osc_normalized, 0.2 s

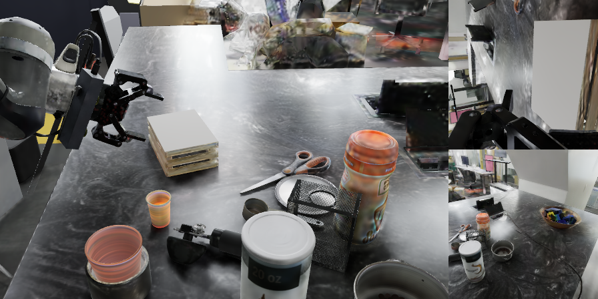R 395 505 91, 88 12 -47, -46 -6 -88, 90. Camera 353 -280 494, 20 83 -52, 97 -23 0

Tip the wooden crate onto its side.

[0.027, 0.004, -0.035, 0.000, 0.000, 0.000, -1.00]
